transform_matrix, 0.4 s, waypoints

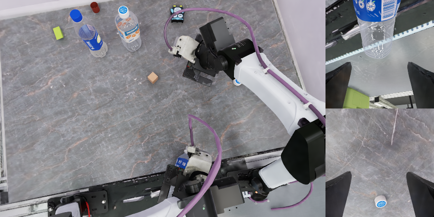R 401 -183 73, 35 21 -91, 86 -46 22, 85. L -2 -36 114, 0 1 -100, -42 -91 -1, 84. Camera 145 -5 753, 19 -2 -98, -14 -99 0
right matrix: 0.377 0.857 0.351 0.401 0.861 -0.464 0.209 -0.183 0.342 0.223 -0.913 0.073; gripper: 0.085
left matrix: 0.908 -0.419 -0.002 -0.002 -0.419 -0.908 0.013 -0.036 -0.007 -0.012 -1.000 0.114; gripper: 0.084

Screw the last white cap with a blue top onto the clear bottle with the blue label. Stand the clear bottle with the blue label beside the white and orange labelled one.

right matrix: 0.178 0.984 -0.014 0.350 0.984 -0.178 -0.012 -0.306 -0.014 -0.011 -1.000 0.052
left matrix: 0.908 -0.419 -0.003 0.015 -0.419 -0.908 0.020 -0.038 -0.011 -0.017 -1.000 0.102; gripper: 0.085
